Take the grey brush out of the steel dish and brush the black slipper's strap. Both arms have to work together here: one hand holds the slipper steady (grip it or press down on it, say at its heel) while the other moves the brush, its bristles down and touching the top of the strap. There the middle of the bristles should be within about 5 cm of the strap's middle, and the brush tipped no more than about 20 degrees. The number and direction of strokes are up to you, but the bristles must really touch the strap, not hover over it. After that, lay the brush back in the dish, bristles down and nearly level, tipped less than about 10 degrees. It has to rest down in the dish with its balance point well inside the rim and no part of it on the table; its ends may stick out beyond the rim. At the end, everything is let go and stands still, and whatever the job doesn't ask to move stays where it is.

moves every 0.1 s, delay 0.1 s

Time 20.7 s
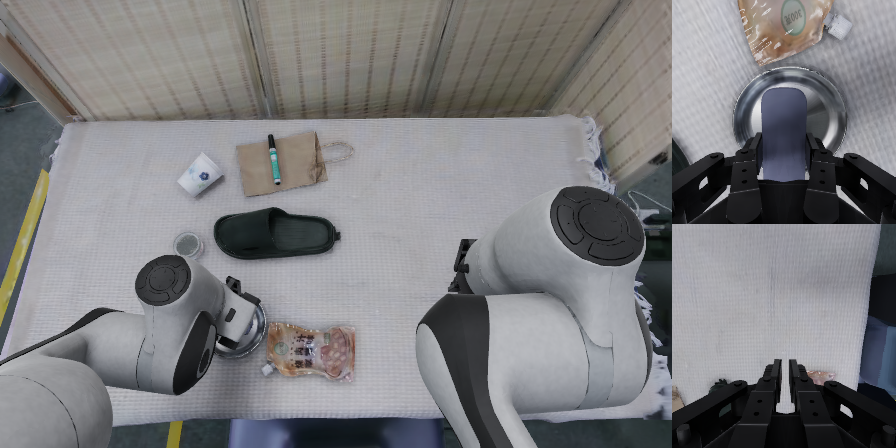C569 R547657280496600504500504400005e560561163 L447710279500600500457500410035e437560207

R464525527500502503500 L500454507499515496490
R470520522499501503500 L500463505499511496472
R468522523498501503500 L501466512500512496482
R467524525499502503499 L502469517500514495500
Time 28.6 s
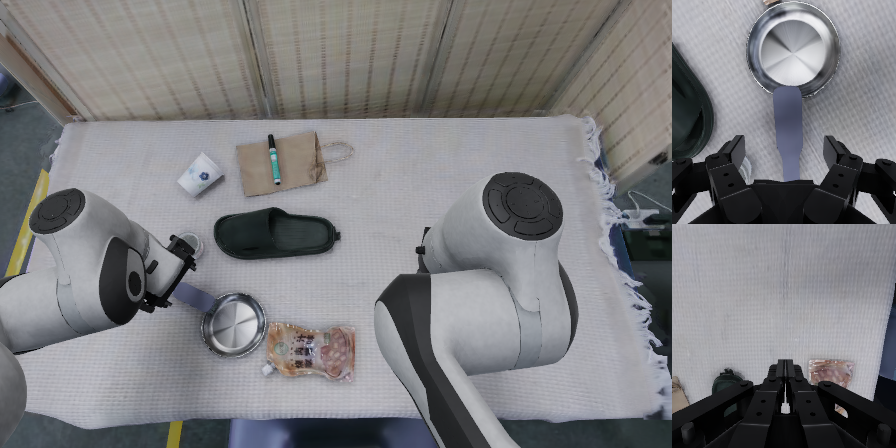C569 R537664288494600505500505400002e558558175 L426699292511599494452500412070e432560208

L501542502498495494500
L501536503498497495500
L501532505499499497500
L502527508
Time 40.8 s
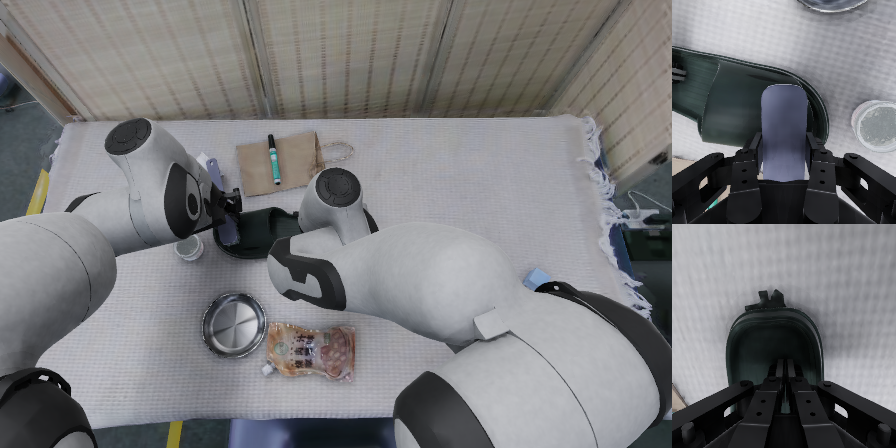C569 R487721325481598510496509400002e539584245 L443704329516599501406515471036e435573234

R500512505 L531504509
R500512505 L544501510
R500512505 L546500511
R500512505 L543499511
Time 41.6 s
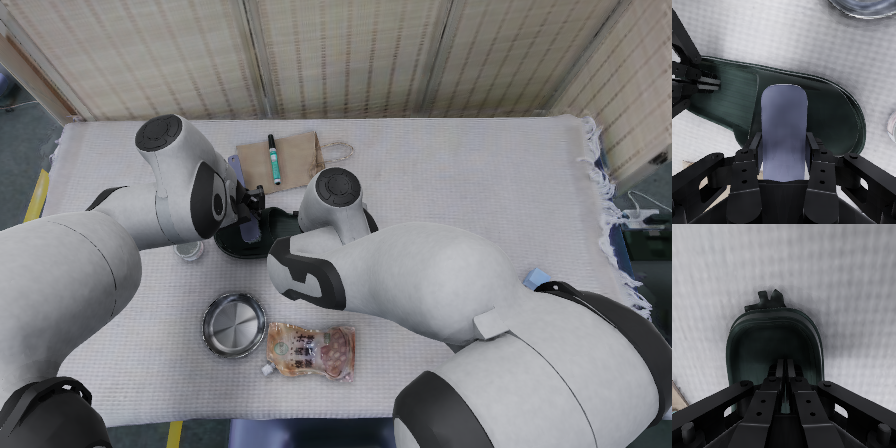C569 R487721326481598510496509401002e539584245 L455703330517599502405516473036e437573233

R500512504 L459515502
R500512504 L462515502
R500512504 L485512504
R500512504 L507508506
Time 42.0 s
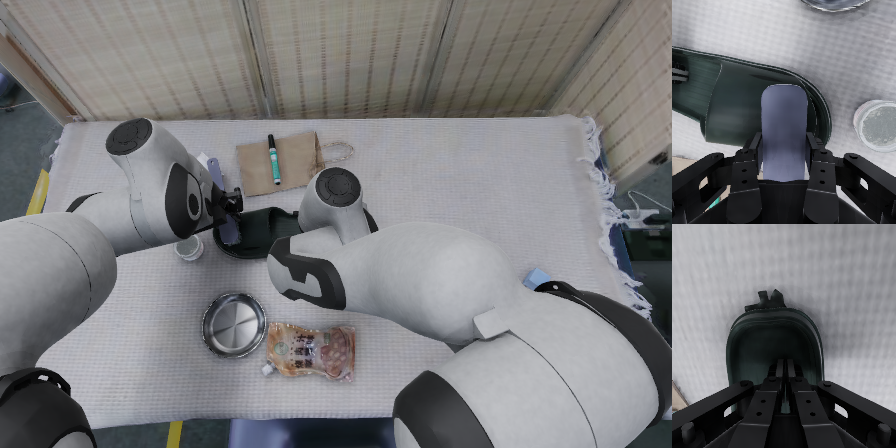C569 R487721326481598510496509401002e539584245 L443704329516599501406516471036e434573234

R500512504 L525505508
R500512504 L532503508
R500512504 L532502509
R500512503 L528502510
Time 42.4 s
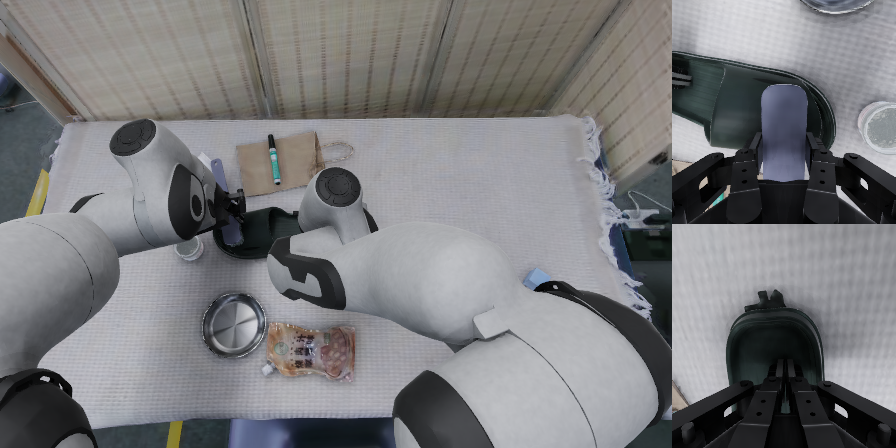C569 R487721326481598510496509401002e539584245 L447704329516599501405516473036e435573234

R500512503 L521502509
R500512503 L517503509
R500512503 L515503508
R500512503 L515503508
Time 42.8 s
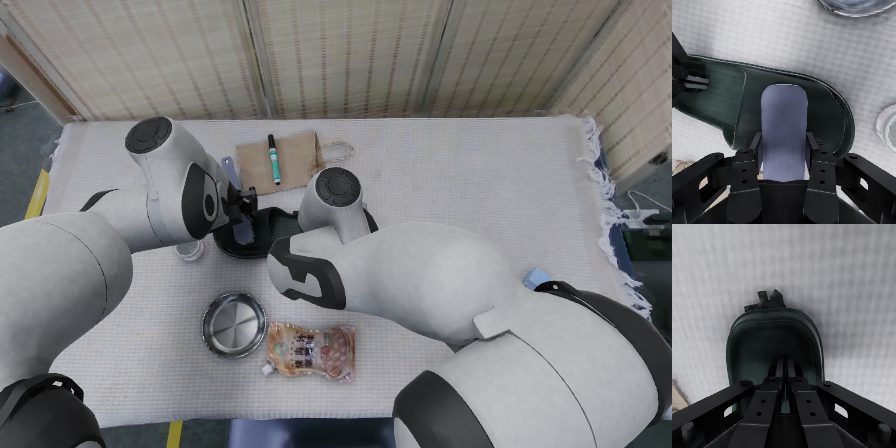C569 R487721326481598510496509401002e539584245 L452704330517599501405516473036e436573234

R500512503 L516503508
R500512503 L517503508
R500512503 L516503508
R500512503 L513504507
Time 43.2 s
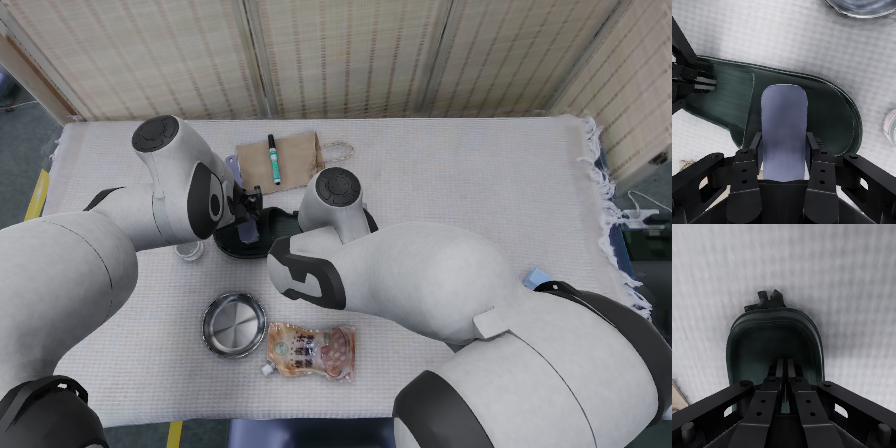C569 R487721326481598510496510401002e539584245 L455703330517599502405516473036e437573233

R500512503 L510505507
R500512503 L507505507
R500512503 L506505507
R500512503 L506505507
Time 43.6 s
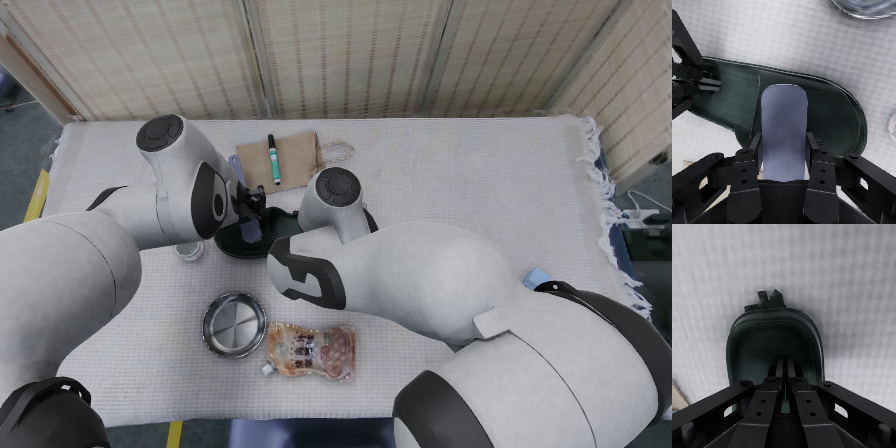C569 R487721326481598510496510401002e539584245 L456703330517599502405516473036e438573233

R500512503 L506505507
R500512503 L506505507
R500512503 L505506506
R500512503 L503506505
R500512503 L501506503
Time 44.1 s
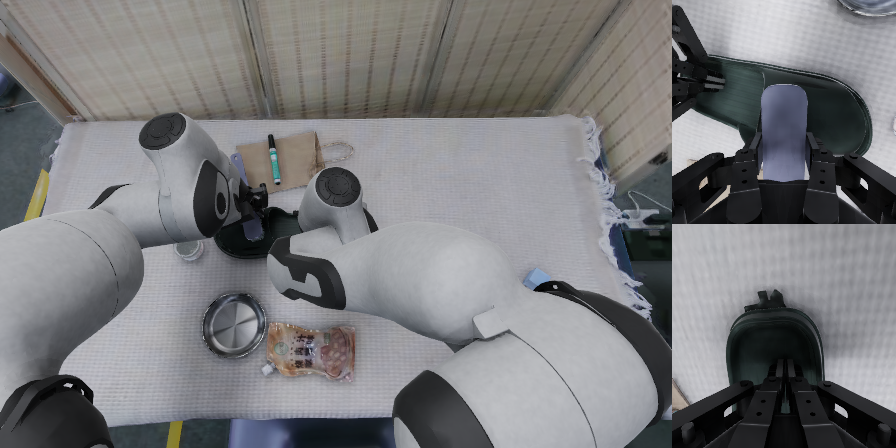C569 R487721326481598510496510401002e539584245 L457703331517599502405517473036e438573234

R500512503 L501505501
R501512503 L501505500
R501513503 L501504500
R501513503 L501504500
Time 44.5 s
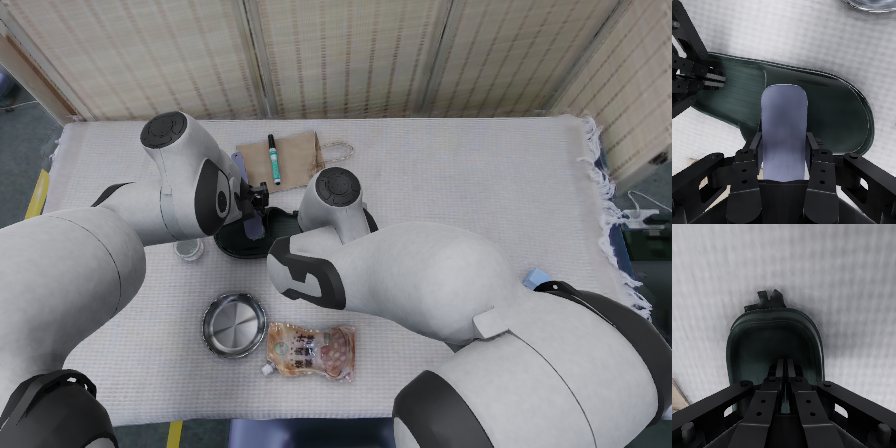C569 R487721326481598510496510401002e539584245 L457703332517599502405517473036e438574235

R501513503 L501503499
R501513503 L500492498
R501513503 L500481497
R501501502 L497471483498492502490
R501490502 L493461467496484503490
R502475502 L489462452496480503490
R504461500 L484465440496480504490
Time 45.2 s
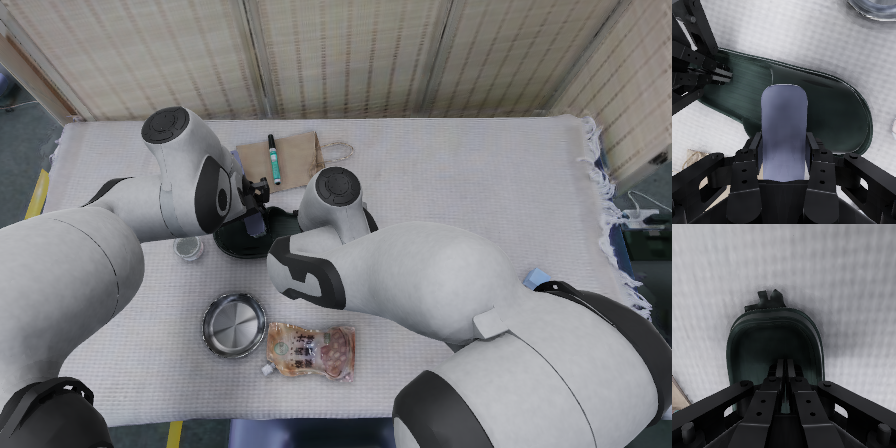C569 R487721326481598510496510401002e539584244 L458700332516599502408515464036e438572232

R505456499 L483473440497483503490
R508447496499498500540 L481481437497483504490
R511443493498499500540 L482486437497482504490
R513449490498499500540 L484489444498484503490
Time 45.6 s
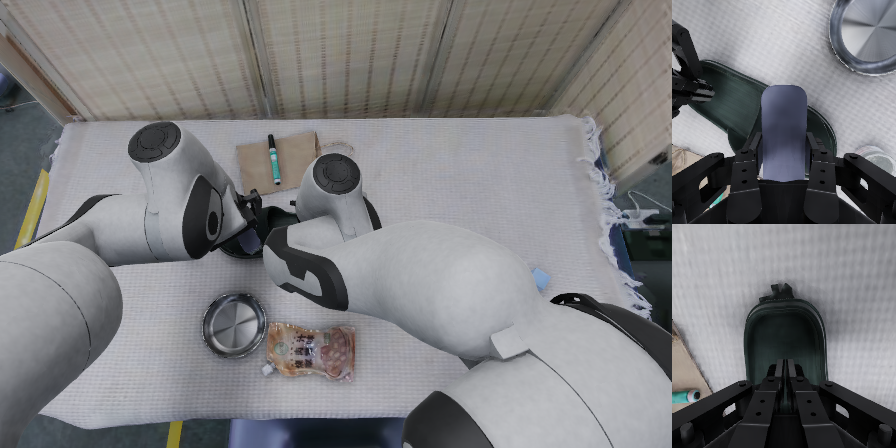C569 R486711328481598511497510401010e541580241 L455694319512599501416510447036e438566222

R512449488498499500540 L484490444499483503490
R511448486498499501540 L484490443500483503490
R508454486498499501540 L485490447500484503490
R506457486498499502529 L485492445501483503490
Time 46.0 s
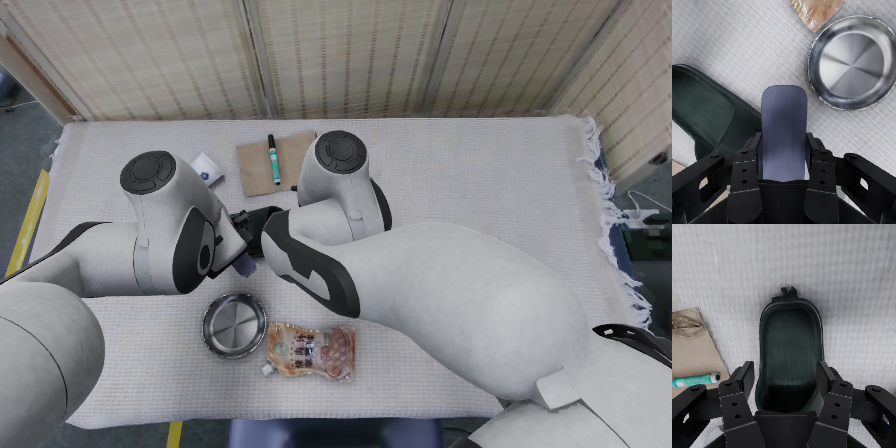C569 R489698328482598511497510401062e543573234 L452694306508600499426506432036e437562213

R504461486498499502516 L485494443501482503490
R503468487498500502500 L486495448501484503490
R502478487498500502500 L486503447501483503490
R501486488498500503500 L486510448501482503490
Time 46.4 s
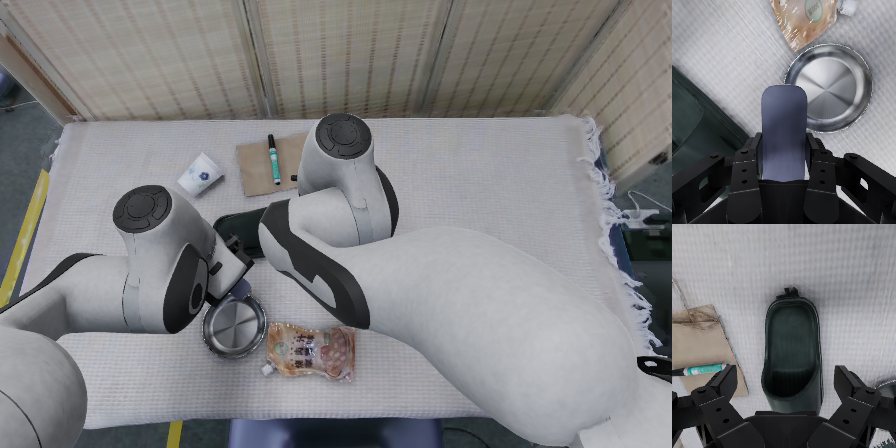C569 R490688328483598511497511401085e545570229 L449695294505600499439502421036e437559204

R501492488497500503500 L488512455501484502490
R500494488497500503500 L490520462501484502490
R500494489497500503500 L491522470502485502490
R500494489498500503500 L492523477502486503490
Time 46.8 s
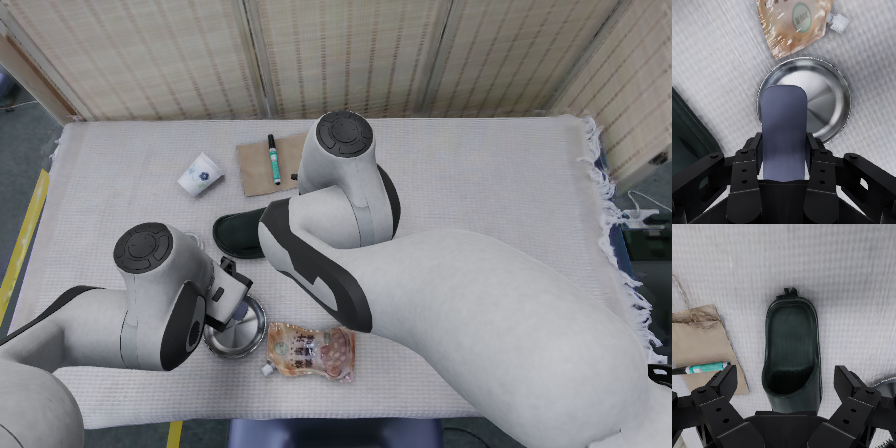C569 R490687327483598511497511401085e545569227 L447701285502600499454500411036e436559201

R501493491 L493522481501488502490
R502494493 L494522486500492501490
R501495495 L494520490500496501490
R500498498 L494518493
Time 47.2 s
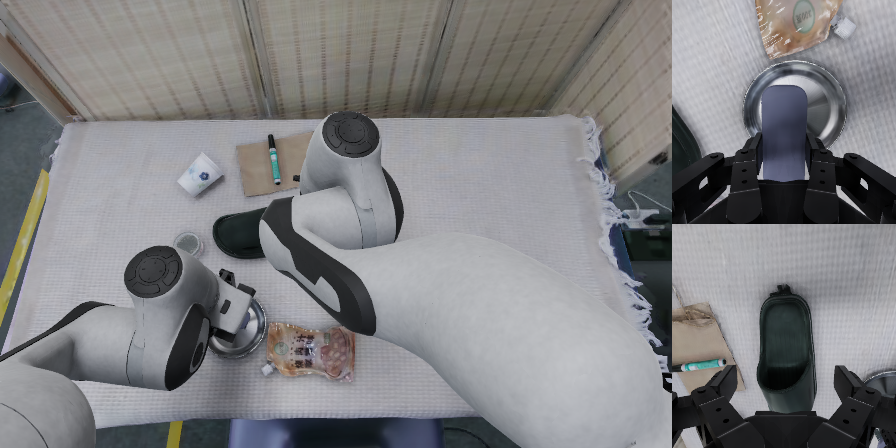C569 R490685325480598510497509400085e546568226 L446706281500600501464501407036e437559203

L494515493
R499502501 L495513493
R499503502 L495512494
R499502502 L495511494
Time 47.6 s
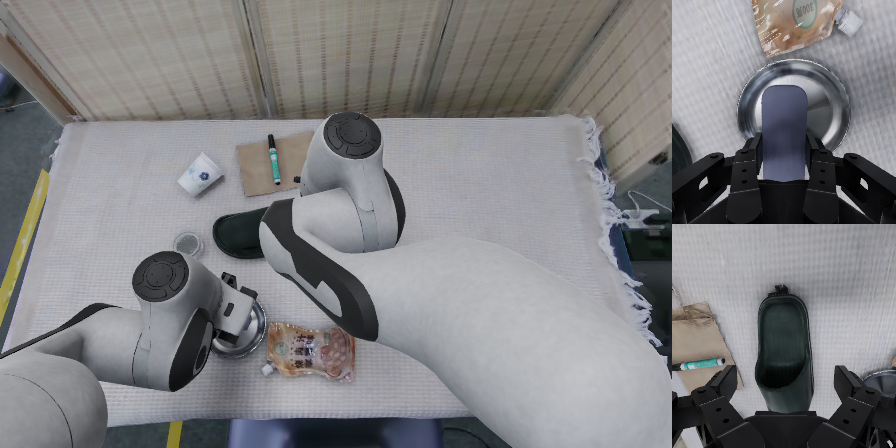C569 R490685324480598510497509400085e546567225 L446711280499600501464500407036e437560208

R499502502 L495510494
R499502502 L495507495
R499502502 L495504495
R499502502 L495501495
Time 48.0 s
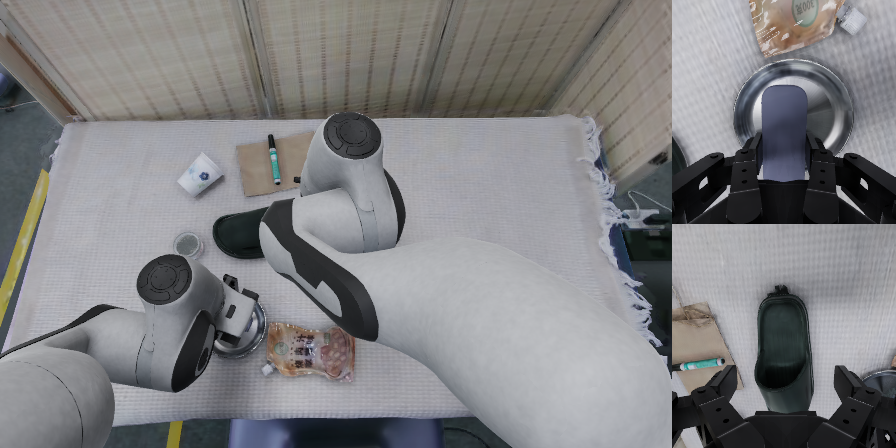C569 R491685324480598510497509400085e546567225 L446713280499600501464500407036e437561211

R499502503 L494500496
R499502502 L494500496
R499502503 L495500496
R499501503 L497500495
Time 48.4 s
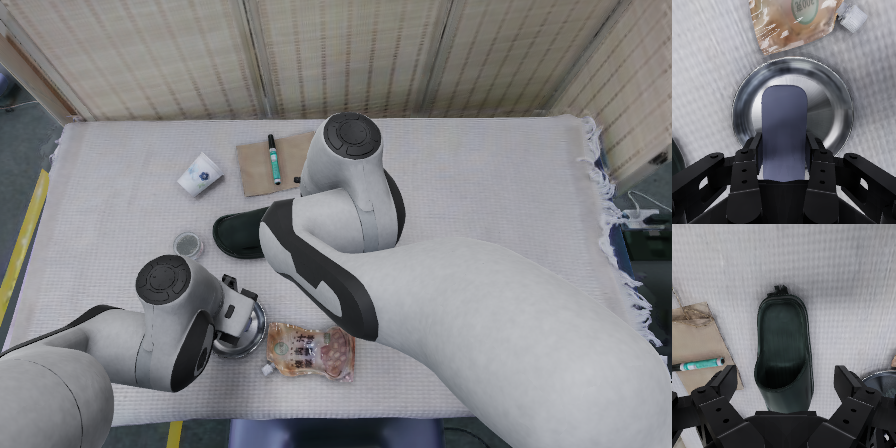C569 R491685324481598509497509400085e546567225 L445714280499600501465500406036e437561211

R499501503 L499500495
R499500503 L500499496
R499499503 L500498498
R499499503 L500497499
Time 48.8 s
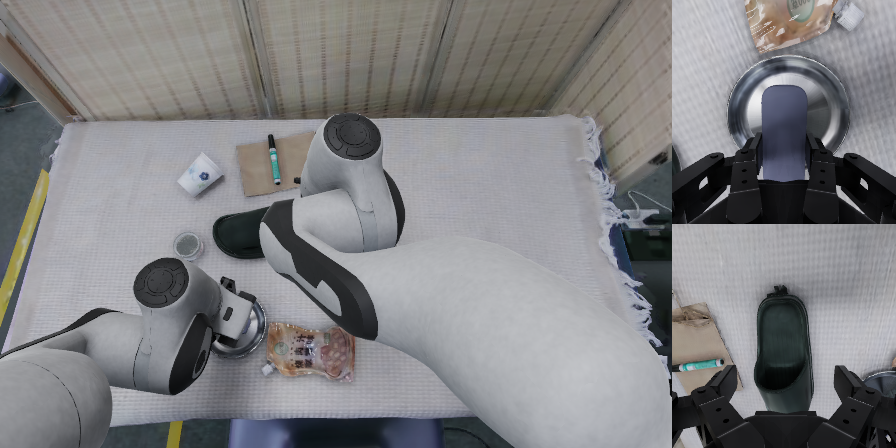C569 R490685324480598509497509400085e546567225 L445714279499600500465500406036e437561211

R499499502 L500497500
L500497500
L500497500
L500497500
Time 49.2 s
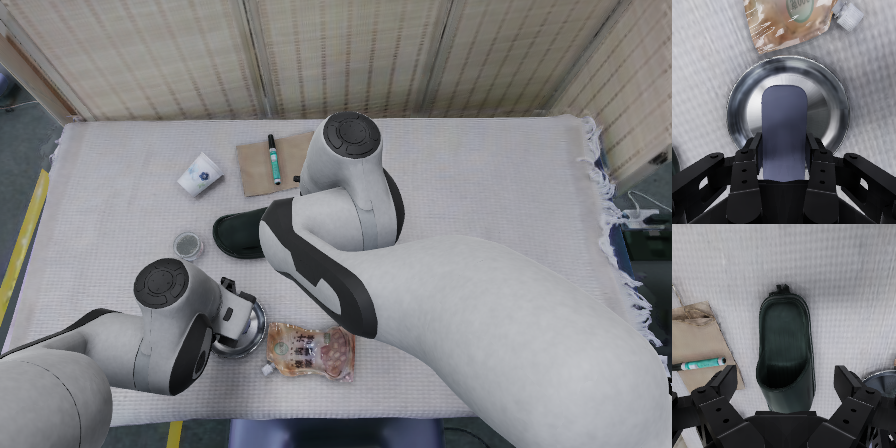C569 R490685325480598510497509400085e546568225 L445714279499600500465500406036e437561211

L500497500
L500498499
L500498499
hold
hold
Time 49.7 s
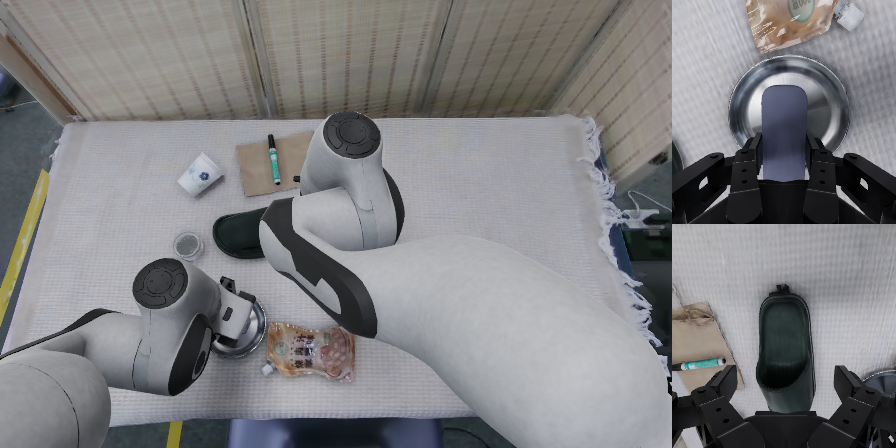C569 R490685325480598510497509400085e546568226 L445714279499600501465501406036e437561210

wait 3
L501506499
L501510499
L502513499
L502513500
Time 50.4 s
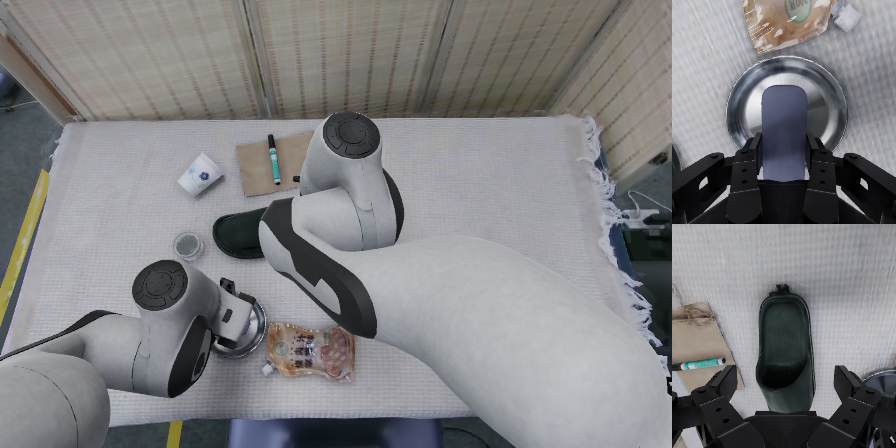C569 R490685325480598510497509400085e546568225 L445714278499600501465500406036e437561210

L502515502
L502518503
L502519504
L502520504
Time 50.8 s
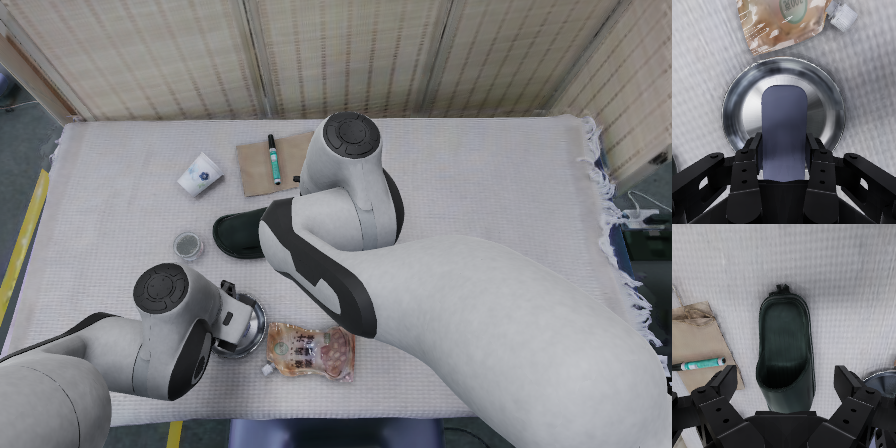C569 R490685325480598510497509400085e546568225 L445715278499600501464501407036e437561211

L501520504
L501518505
L501515505
L501513506
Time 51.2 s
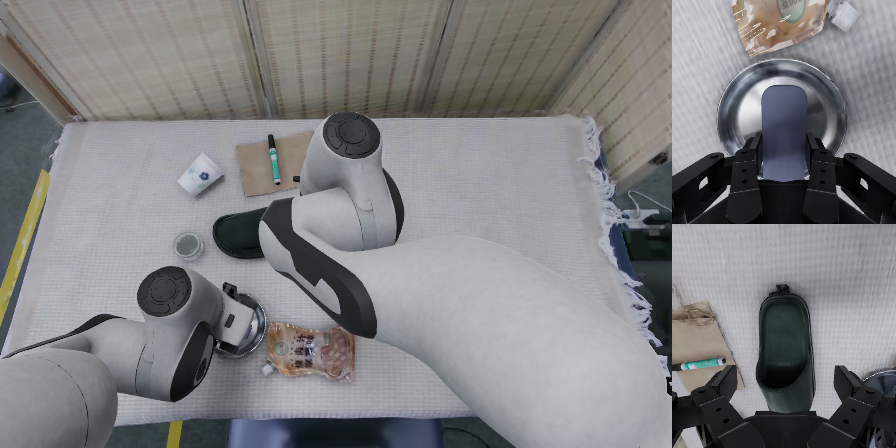C569 R490685325480598510497509400085e546568225 L445717277499600501463500407036e437562213

L500511507
L500510507
L500510507
L500510506
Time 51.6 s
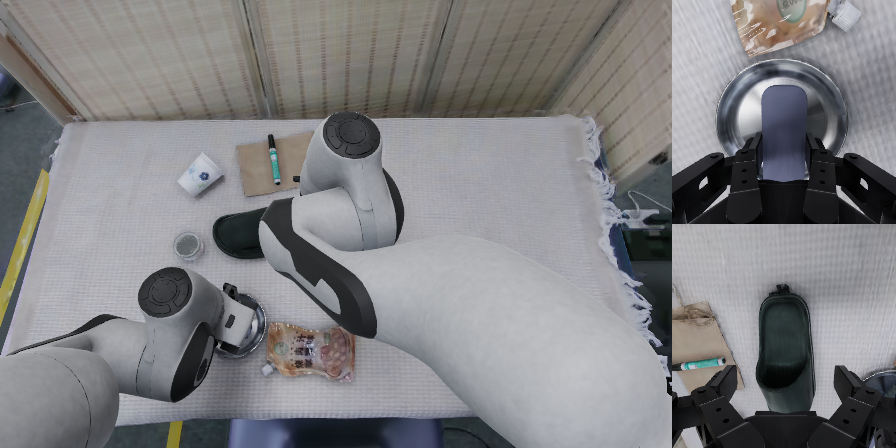C569 R490685325480598510497509400085e546568225 L445718277499600501464501407036e437563215

L500509505
L501506504
L502502503
L502500501
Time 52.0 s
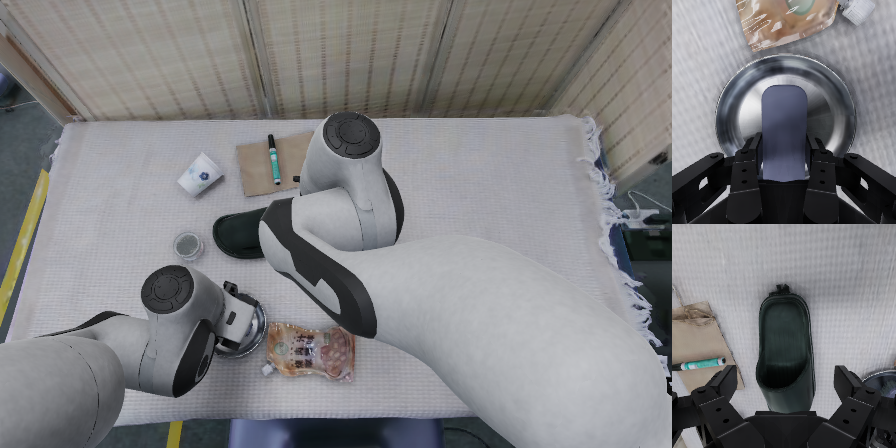C569 R490685325480598510497509400085e546568225 L445720279499600501465501406036e437564218

hold
L500500498
L500500497
L500500498
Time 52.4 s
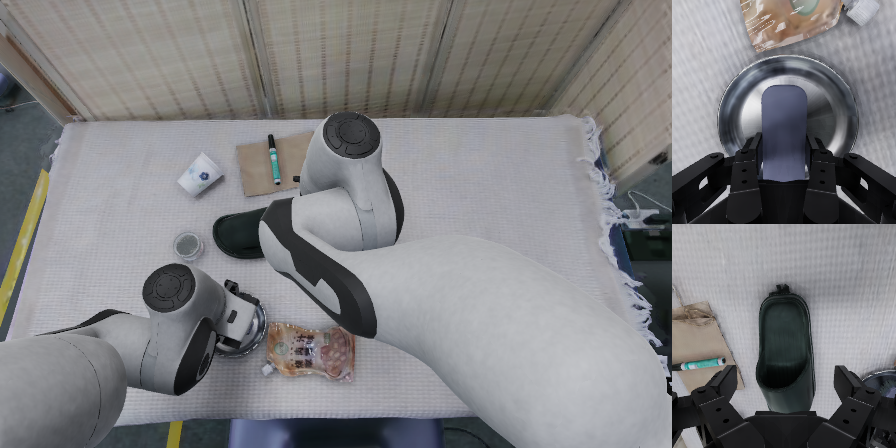C569 R490685325480598510497509400085e546568225 L445720279499600501465501406036e437564218

L500500498
L500500498
L500500498
L500500498
L500500498
L500500498
L500500498
L500500498
L500500498
L500500498
L500499498499500500534
L500498498499500500534
L500498498499499500534
L500497499500500500526
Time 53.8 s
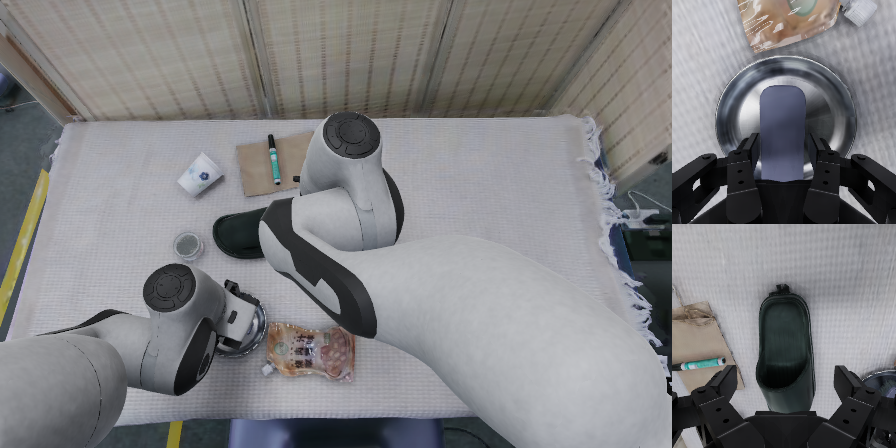C569 R490685325480598510497509400085e546568225 L445721279499600500465500406050e437564218

L501489502501500499528
L501481503501500499516
L501463503501500499513
L501444503
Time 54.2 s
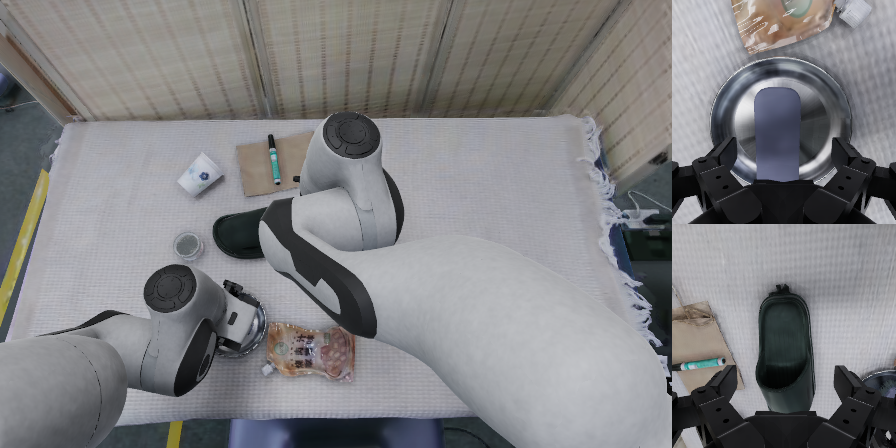C569 R490685325480598510497509400085e546568225 L445720278499600499465499406084e437563216

L500428505
L500419505503500499500
L499424503504501499500
L500434501503501498500
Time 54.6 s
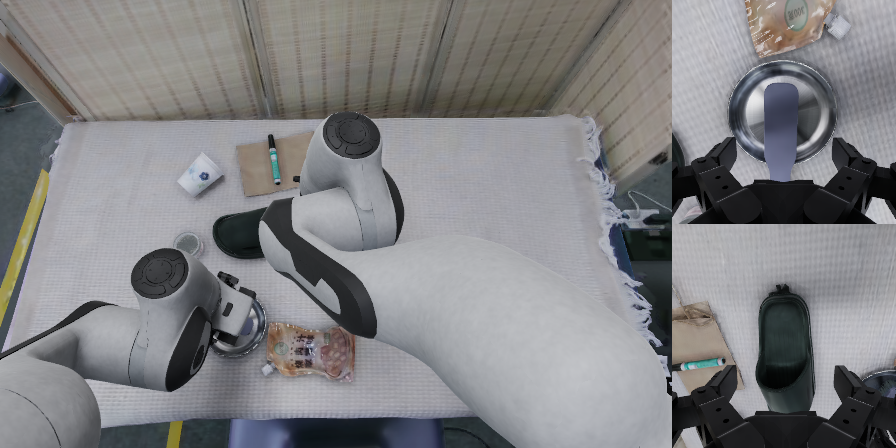C569 R490685325480598510497509400085e546568225 L445706279498600498466497406085e437559203

L501455499503501498500
L502473498502502498500
L502486498502502498500
L502492498501502498500
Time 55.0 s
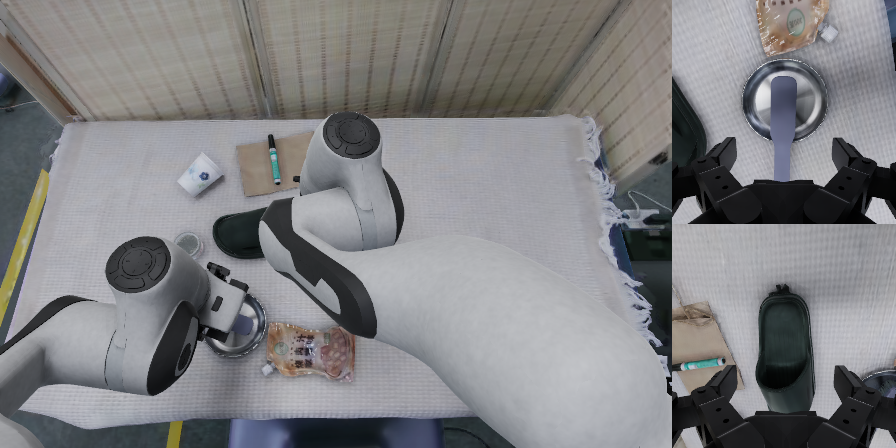C569 R490685325480598510497509400085e546568225 L445694279497600500466499406085e436557189

L502493498501502497500
L502493499501501497500
L501493499
L500493499
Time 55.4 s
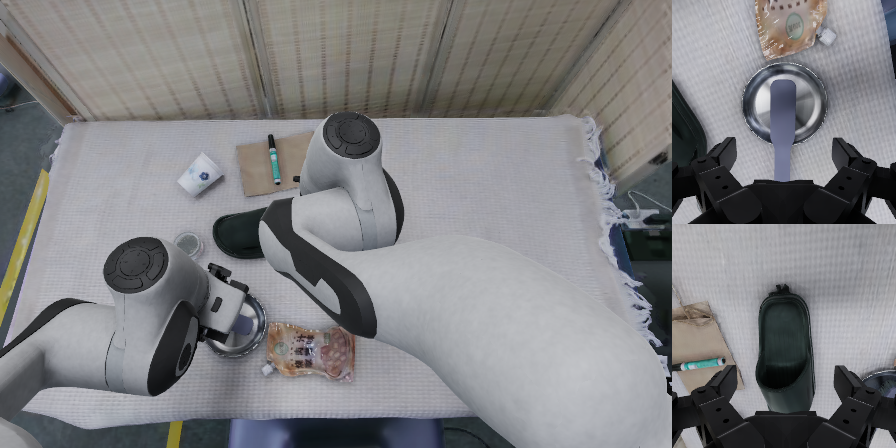C569 R490685325480598510497509400085e546568225 L446694279499600499465499406085e436557189

L498494499
L497496499
L497498499
L498500499
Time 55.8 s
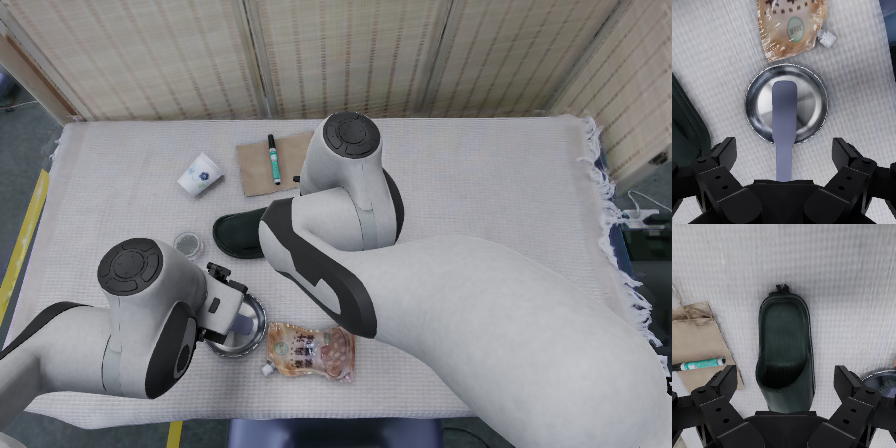C569 R490685325480598510497509400085e546568225 L446692279500600501465501406085e436557187

hold
hold
hold
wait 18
L501500502
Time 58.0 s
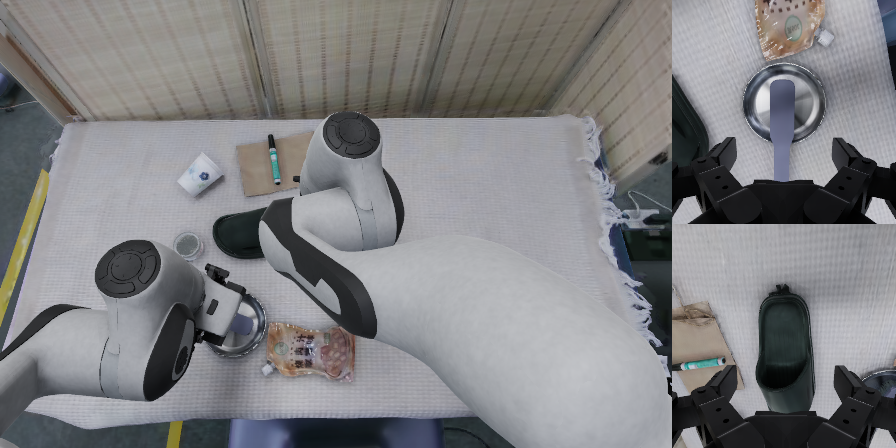C569 R490685325480598510497509400085e546568225 L445692278500600500465500406085e436557186

hold
hold
hold
hold
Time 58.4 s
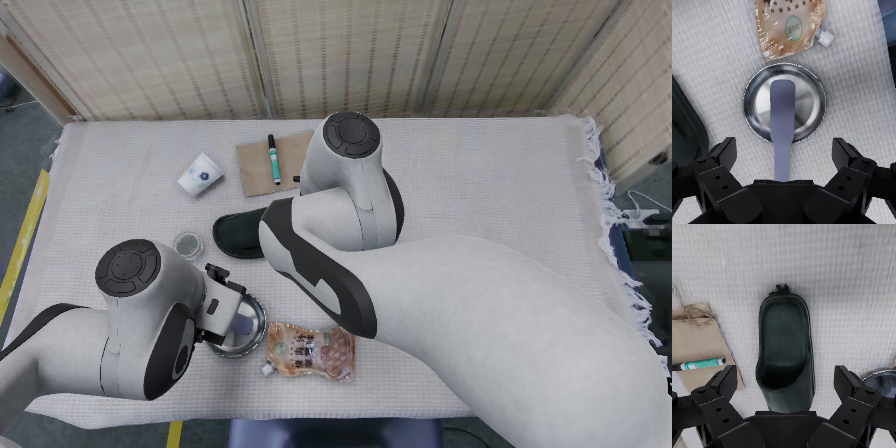C569 R490685325480598510497509400085e546568225 L445692278500600500465500406085e436557186

done
